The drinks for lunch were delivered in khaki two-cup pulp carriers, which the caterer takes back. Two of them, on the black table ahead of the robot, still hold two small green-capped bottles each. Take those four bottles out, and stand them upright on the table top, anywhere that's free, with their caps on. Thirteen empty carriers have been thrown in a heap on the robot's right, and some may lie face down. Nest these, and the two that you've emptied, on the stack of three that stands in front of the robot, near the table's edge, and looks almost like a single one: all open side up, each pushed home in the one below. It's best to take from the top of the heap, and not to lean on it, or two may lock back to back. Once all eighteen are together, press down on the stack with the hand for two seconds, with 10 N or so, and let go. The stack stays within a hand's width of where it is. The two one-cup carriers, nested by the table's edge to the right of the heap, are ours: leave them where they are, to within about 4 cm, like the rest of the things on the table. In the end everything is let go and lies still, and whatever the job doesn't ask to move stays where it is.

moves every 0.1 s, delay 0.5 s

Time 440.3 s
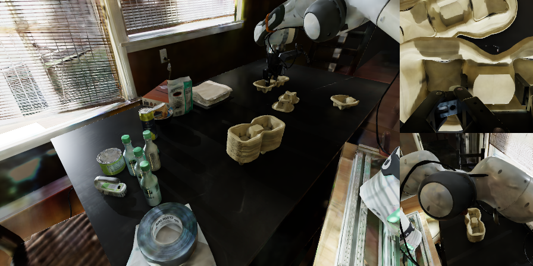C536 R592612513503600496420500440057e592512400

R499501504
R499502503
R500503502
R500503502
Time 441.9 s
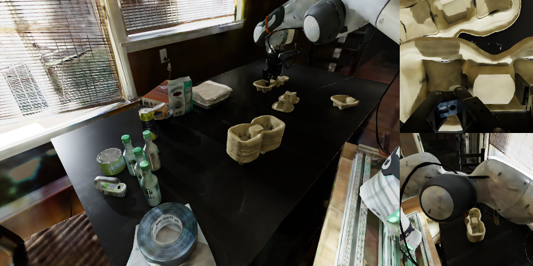C536 R592613515504600497420501440057e592513400

R490467476500501500490
R486451464500502500490
R482440451
R481435442501503500490
R488454449
R488461441500503501490
R489467436500503501490
R488473434501503501490
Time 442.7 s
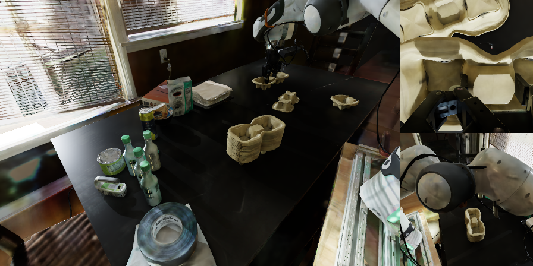C536 R588603511504600497420501440057e589503397

R486476434501503501490
R486480435501502501490
R492487449
R493492450502502502490
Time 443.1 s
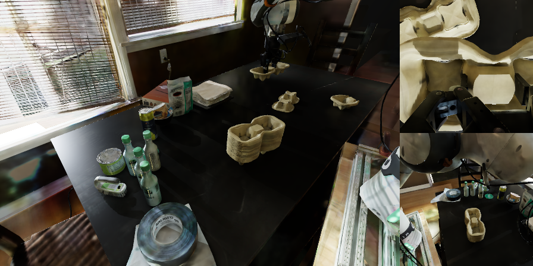C536 R582588499504600496419501442057e584485387

R492495450502502502490
R490496446502503501490
R492496454502502501490
R490497453502502502490e515470465
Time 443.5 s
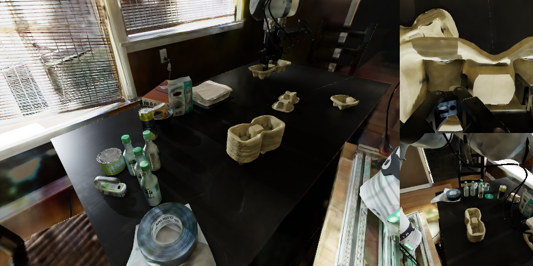C536 R577582484504600495418501443057e583473376

R490498451502502502490
R489499446502502502490
R491499454502501502490
R488499452502501503490
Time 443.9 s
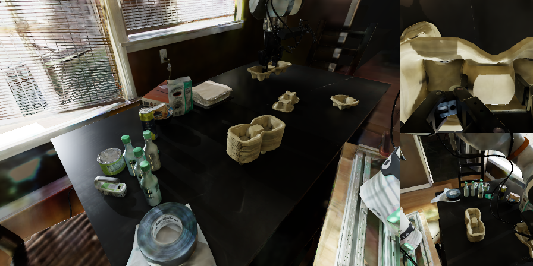C536 R573581475504600495417501444057e583466369

R487499450502502503490
R486500446502502503490
R490500454502502503490
R489501452502501503490
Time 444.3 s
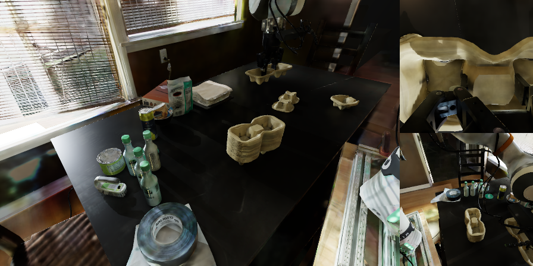C536 R570580464505600495416502445057e585461362

R489501451502502503490
R486502446502502503490
R489502454501501503490
R488502452501501503490
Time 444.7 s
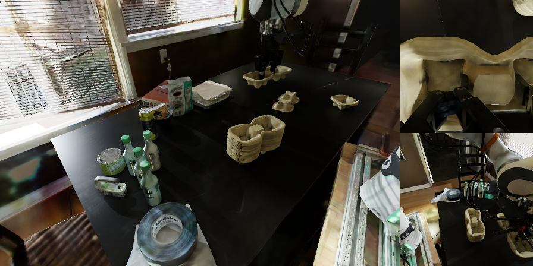C536 R564580452505600496416502446057e589456355

R487503451501502504490
R485504446501502504490
R488504455501501504490
R488505453501501504490
